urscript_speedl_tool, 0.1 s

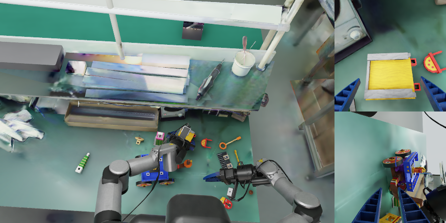R 229 1206 226, -87 50 -5, -50 -85 14, 27. L 125 1257 470, 34 71 62, 88 0 -48, 102. Camera 1356, 2 89 45, 100 -2 0

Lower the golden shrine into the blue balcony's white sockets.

speedl(in_tool([0.000, 0.000, 0.000, 0.00, 0.00, 0.00]), a=5) # right
rq_move(186) # right
speedl(in_tool([-0.002, 0.007, 0.094, 0.00, 0.00, 0.00]), a=5) # left
rq_move(0) # left
